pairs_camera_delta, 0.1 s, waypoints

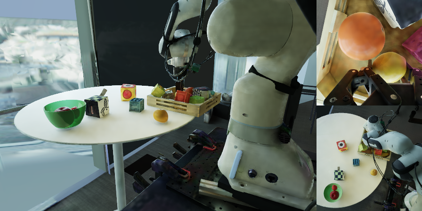R 121 -53 1109, 0 95 31, -26 30 -92, 56. Camera 325, 0 -95 -31

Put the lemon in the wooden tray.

rotation rx=-0.1 ry=-0.5 rz=-0.3 grip=+13
